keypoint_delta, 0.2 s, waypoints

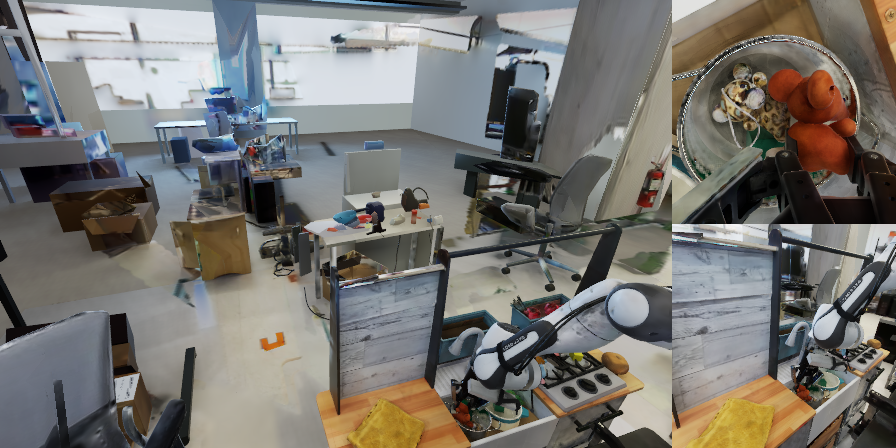R 416 996 723, -27 96 -5, -94 -26 21, 36. Camera 972, 0 41 91, 100 0 0

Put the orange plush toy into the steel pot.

R500504502466491506534509491
